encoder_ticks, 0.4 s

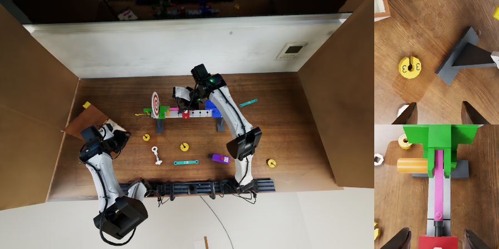R joints 25 123 128 -75 -36 -56, 390 43 242, -1 65 -76, 100 0 -1, 38. L joints 34 67 53 -53 31 -20, 261 321 179, 56 -24 -79, 57 -58 58, 32. Camera 40 22 909, 35 0 -94, -3 -100 -1
2334,3450,3502,1191,1641,1407,38,2438,2815,2650,1448,2404,1823,32

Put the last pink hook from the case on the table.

2333,3442,3502,1190,1640,1407,39,2543,3093,2908,1274,2154,2040,30
